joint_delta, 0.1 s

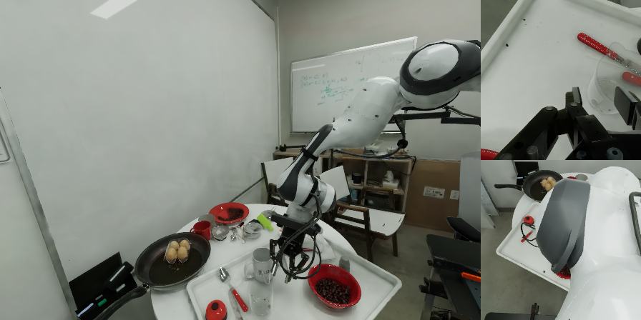R joints -25 51 21 -109 48 145 36, 585 70 126, 8 65 -76, 100 -2 9, 36. Camera 388 543 640, 55 -80 -24, -83 -55 -6

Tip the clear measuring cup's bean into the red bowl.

R487518509526503468496499
